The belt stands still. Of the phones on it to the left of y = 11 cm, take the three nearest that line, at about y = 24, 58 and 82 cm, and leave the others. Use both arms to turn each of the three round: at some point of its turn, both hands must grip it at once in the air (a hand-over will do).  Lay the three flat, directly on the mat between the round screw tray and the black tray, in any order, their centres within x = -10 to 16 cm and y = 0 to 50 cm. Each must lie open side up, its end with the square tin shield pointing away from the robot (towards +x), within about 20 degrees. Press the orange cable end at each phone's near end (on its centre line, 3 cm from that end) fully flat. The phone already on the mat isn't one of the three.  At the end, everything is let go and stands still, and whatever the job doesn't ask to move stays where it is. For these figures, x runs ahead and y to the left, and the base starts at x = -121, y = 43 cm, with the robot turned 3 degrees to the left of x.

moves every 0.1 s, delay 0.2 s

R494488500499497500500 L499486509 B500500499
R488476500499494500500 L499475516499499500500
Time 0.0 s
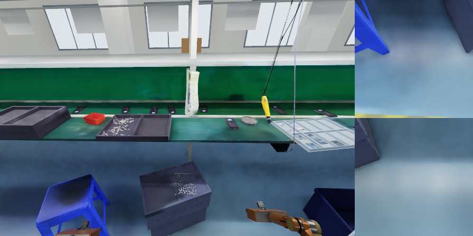C529 R609720369498580560600504498084e615657241 L385725351500579561600501500084e383655224 E500529

R482460502499490499500 L498458528499498500500
R476451502499488499500 L498448535498498500500
R473446503499486499500 L498443540e488500549
R473446502498485499500 L497444541499498499500e489498553
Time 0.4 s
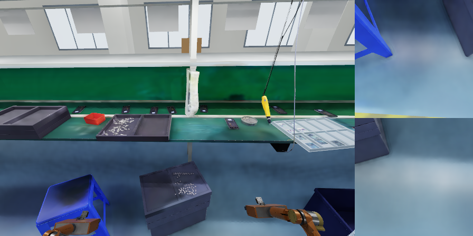C529 R604708369492582557600504508084e618657244 L384712359498581559600501502084e381656232 E500529

R471445503498485499500 L496446544498497499500
R469446503498484498500 L497446546
R467447503498483498500 L496447548499498500500
R466448503498482498500 L496449550498497500500
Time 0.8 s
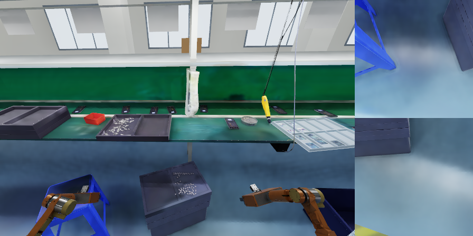C529 R591685369481584550595504530084e621655256 L383689376497582557600501504084e377654255 E500529

R463449503498481498500 L496450553498497500500
R461450504499480498500 L496452554498497499500
R458453504499479497500 L496455556498497499500
R456454503498478497500 L496457558
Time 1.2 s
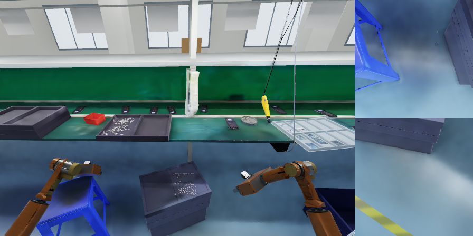C529 R577664370471587540583503555084e619650276 L380667397495584554600501508084e377646283 E500529

R455458504498477497500 L496461559498498499500
R455461504499477497500 L496464559498497499500
R464471503500482497500 L498471548499497500500
R472478502500486498500 L499479536499498500500
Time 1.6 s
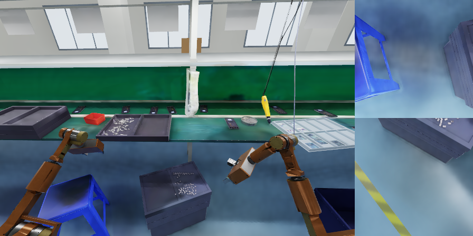C529 R559646371464590526561501579084e613641297 L377651420493586551599501512084e379630308 E500529

R485490501500493499500 L501490519
R495496501 L502498505
L503503501
L503503500
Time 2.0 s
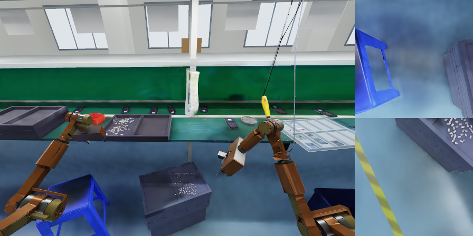C529 R550638372463591520547500588084e607633308 L376642433492586550599501515084e381617321 E500529

L502502500
L502503500
L502502500
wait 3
B505498500
B510497499
B514496499
B517495499
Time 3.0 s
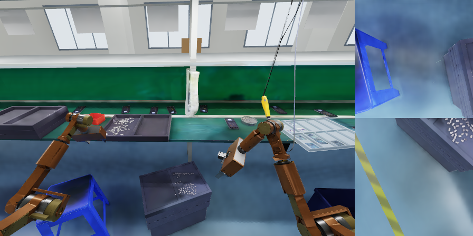C529 R550639372463591519547500588084e607634308 L376643433492586550599501515084e381617321 E500529

B518494499
B518494499
B518494499
B519494499
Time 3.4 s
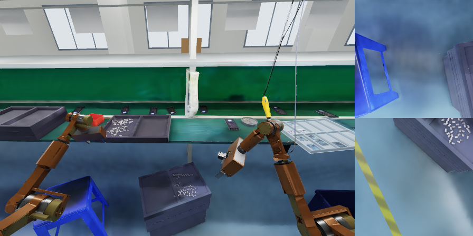C529 R550639372463591519547500588084e607634307 L376643433492586550599501515084e381617321 E500529

B519494499
B519494499
B518494498
B518494498
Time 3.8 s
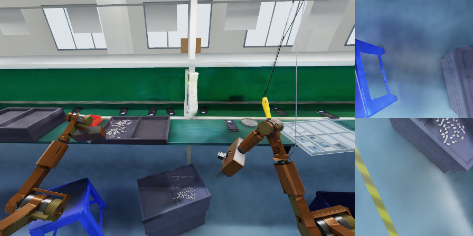C529 R550639372463591519547500588084e607634307 L376643433492586550599501515084e381617321 E500529

B518494498
B518494499
B519494499
B519494499
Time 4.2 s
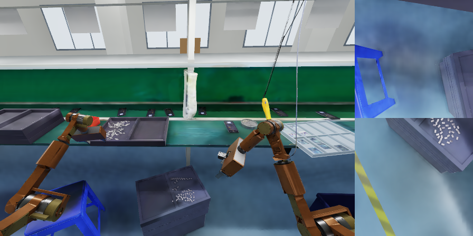C529 R550639372463591519547500588084e607634307 L376643433492586550599501515084e381617321 E500529

B519494499
B518494499
B518494498
B518494498
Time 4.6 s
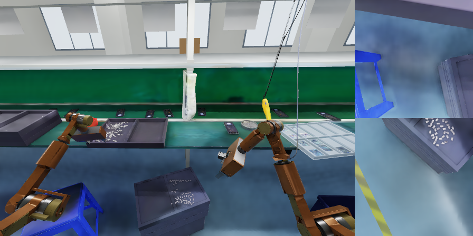C529 R550639372463591519547500588084e607634307 L376643433492586550599501515084e381617321 E500529

B518494498
B518494499
B518494499
B518494499
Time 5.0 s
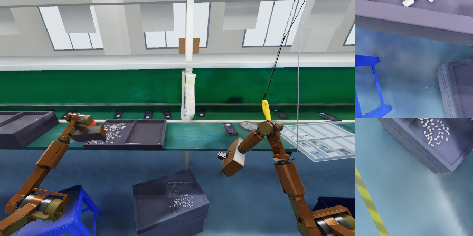C529 R550639372463591519547500588084e607634307 L376643433492586550599501515084e381617321 E500529

B519494499
B519494499
B519494499
B519494498
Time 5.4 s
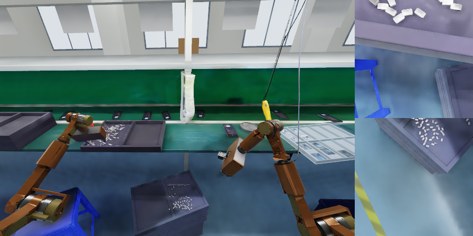C529 R550639372463591519547500588084e607634307 L376643433492586550599501515084e381617321 E500529

B518494498
B518494498
B518494499
B518494499
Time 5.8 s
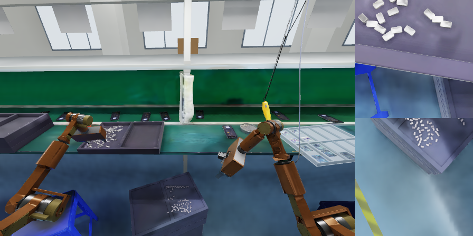C529 R550639372463591519547500588084e607634307 L376643433492586550599501515084e381617321 E500529

B518494499
B518494498
B518494499
B519494498
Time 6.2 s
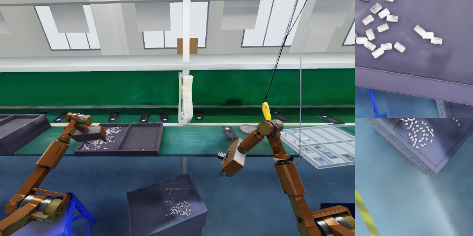C529 R550639372463591519547500588084e607634307 L376643433492586550599501515084e381617321 E500529

B519494498
B519494499
B519494499
B518494499
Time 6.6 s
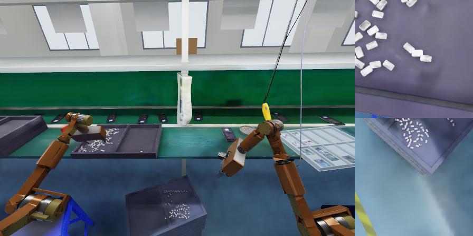C529 R550639372463591519547500588084e607634307 L376643433492586550599501515084e381617321 E500529

B518494499
B518494499
B518494499
B518494498
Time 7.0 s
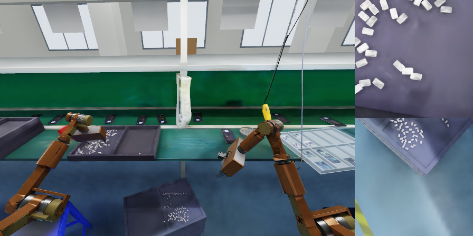C529 R550639372463591519547500588084e607634307 L376643433492586550599501515084e381617321 E500529

B519494498
B519494498
B519494499
B518494499
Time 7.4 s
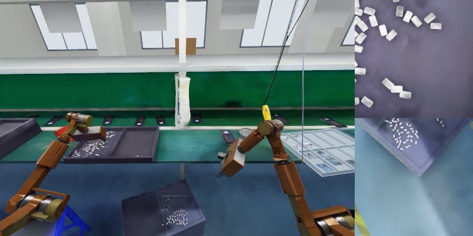C529 R550639372463591519547500588084e607634307 L376643433492586550599501515084e381617321 E500529

B518494499
B518494499
B518494499
B519494498
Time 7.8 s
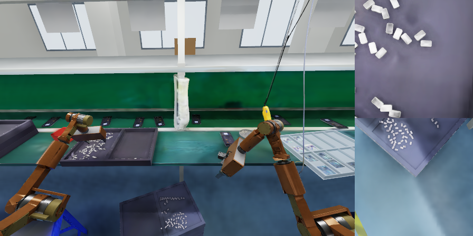C529 R550639372463591519547500588084e607634307 L376643433492586550599501515084e381617321 E500529

B519494498
B519494498
B518494499
B518494499
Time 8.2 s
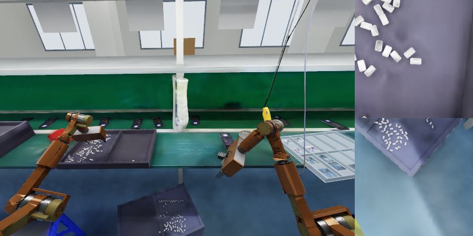C529 R550639372463591519547500588084e607634307 L376643433492586550599501515084e381617321 E500529

B518494499
B518494499
B518494499
B518494498
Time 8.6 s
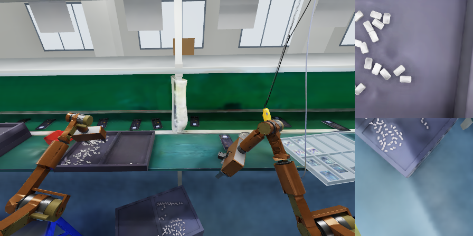C529 R550639372463591519547500588084e607634307 L376643433492586550599501515084e381617321 E500529

B519494498
B519494499
B519494499
B518494499
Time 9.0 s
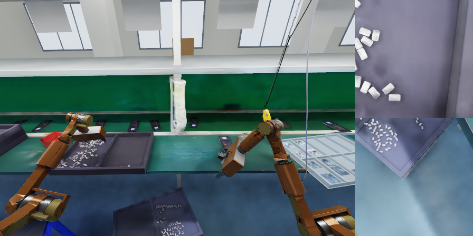C529 R550639372463591519547500588084e607634307 L376643433492586550599501515084e381617321 E500529

B518494499
B518494498
B518494498
B519494498
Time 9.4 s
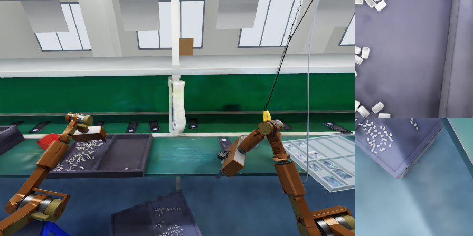C529 R550639372463591519547500588084e607634307 L376643433492586550599501515084e381617321 E500529

B519494499
B519494499
B518494499
B518494498
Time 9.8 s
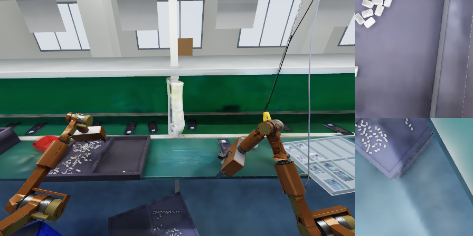C529 R550639372463591519547500588084e607634307 L376643433492586550599501515084e381617321 E500529

B518494498
B518495499
B519495499
B519494499
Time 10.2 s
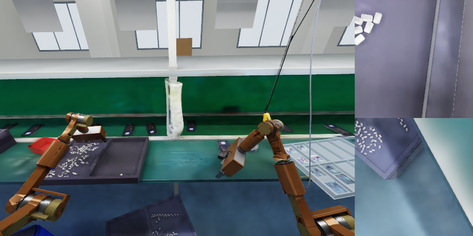C529 R550639372463591519547500588084e607634307 L376643433492586550599501515084e381617321 E500529

B519494499
B518494499
B518494498
B518494498
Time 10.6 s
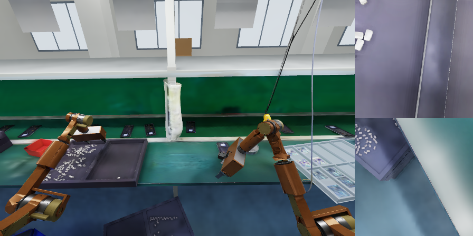C529 R550639372463591519547500588084e607634307 L376643433492586550599501515084e381617321 E500529

B518494498
B518494499
B519494499
B519494499
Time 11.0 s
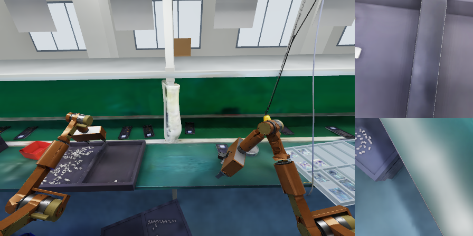C529 R550639372463591519547500588084e607634307 L376643433492586550599501515084e381617321 E500529

B519494499
B518494498
B518494498
B518494499
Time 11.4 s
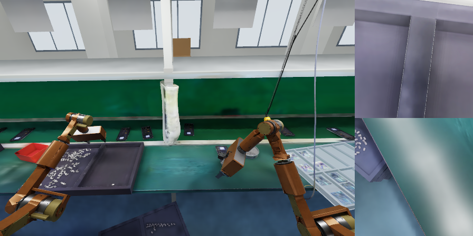C529 R550639372463591519547500588084e607634307 L376643433492586550599501515084e381617321 E500529

B518494499
B519494499
B519494499
B519494498
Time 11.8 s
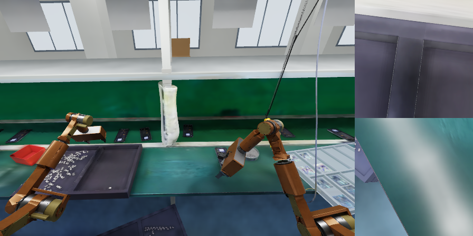C529 R550639372463591519547500588084e607634307 L376643433492586550599501515084e381617321 E500529

B518494498
B518494498
B518494499
B518494499
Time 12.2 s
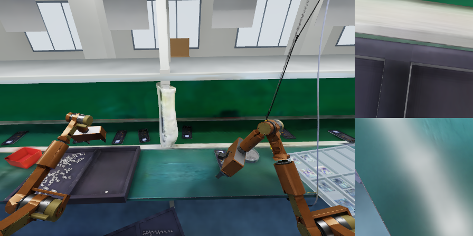C529 R550639372463591519547500588084e607634307 L376643433492586550599501515084e381617321 E500529

B519494499
B519494499
B519494498
B518494498
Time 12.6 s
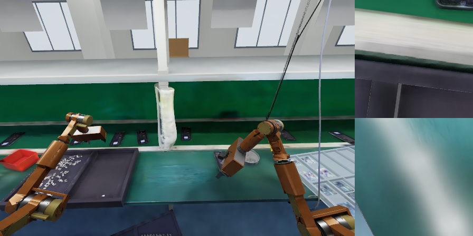C529 R550639372463591519547500588084e607634307 L376643433492586550599501515084e381617321 E500529

B518494499
B518494499
B518494499
B519494499
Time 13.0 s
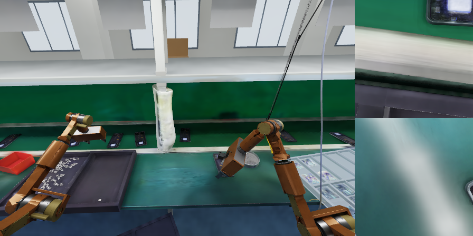C529 R550639372463591519547500588084e607634307 L376643433492586550599501515084e381617321 E500529

B519494498
B519494498
B518494498
B518494499
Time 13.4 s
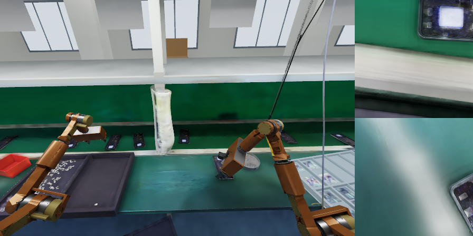C529 R550639372463591519547500588084e607634307 L376643433492586550599501515084e381617321 E500529

B518494499
B518495499
B519494499
B519494499
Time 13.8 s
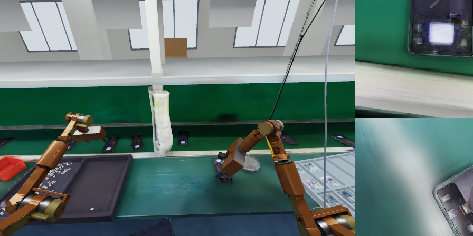C529 R550639372463591519547500588084e607634307 L376643433492586550599501515084e381617321 E500529

B519494498
B518494498
B518494498
B518494499
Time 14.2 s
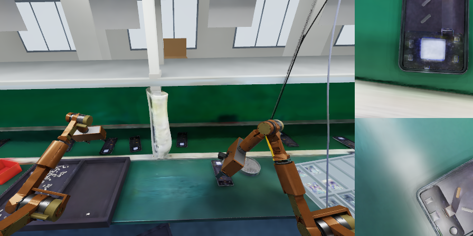C529 R550639372463591519547500588084e607634307 L376643433492586550599501515084e381617321 E500529

B518494499
B519494499
B519494499
B514496499
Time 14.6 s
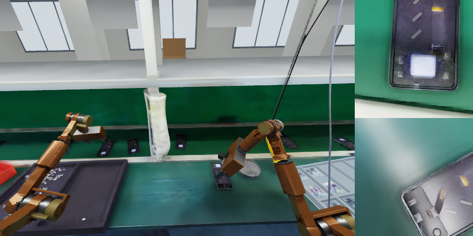C529 R550639372463591519547500588084e607634307 L376643433492586550599501515084e381617321 E500529

B509497499
hold
hold
hold
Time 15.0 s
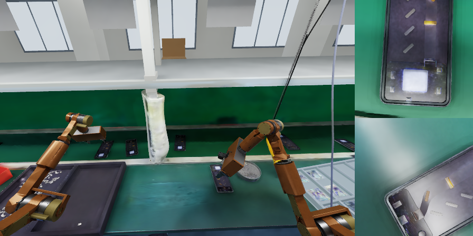C529 R550639372463591519547500588084e607634307 L376643433492586550599501515084e381617320 E500529

hold
L500514502500502499500
L501529504500503499500
L501539503499503500500
L501540503499503500500
L500530502
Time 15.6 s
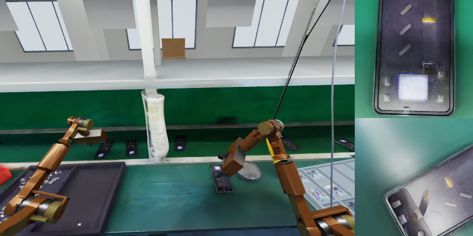C529 R550639372463591519547500588084e607634307 L376651434494586550599500512084e381619319 E500529

L500519500
L500509500
L500503500
hold
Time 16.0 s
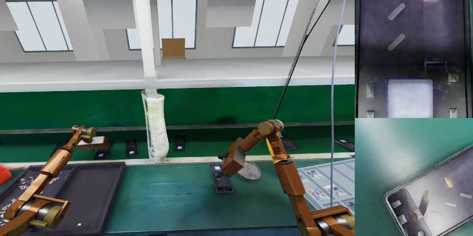C529 R550639372463591519547500588084e607634307 L377662435495587549600500510084e381621317 E500529

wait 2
L496504499501500496500
L491508498502500491500
L493510498502500490500
L497510500501499492500
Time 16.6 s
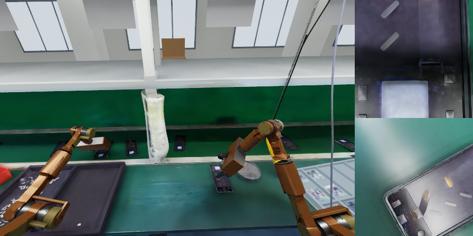C529 R550639372463591519547500588084e607634307 L377663435499586550599496509084e381622317 E500529

L507507501500499496500
L514503501
L511504501499500506500
L506505500499500512500
